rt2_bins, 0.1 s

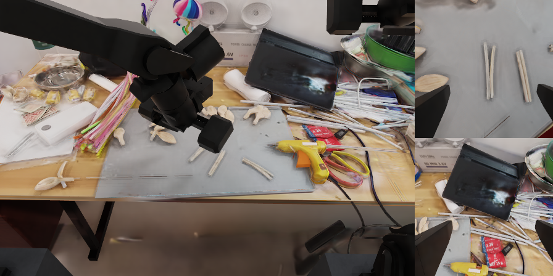R 351 -303 276, 75 0 -66, 1 -100 1, 86. L 281 -2 72, 32 -23 -92, -56 -83 1, 86. Camera -122 -27 456, 72 -1 -69, 1 -100 2

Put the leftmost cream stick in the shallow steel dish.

0 128 128 128 128 128 128 0 128 128 128 128 128 128 0
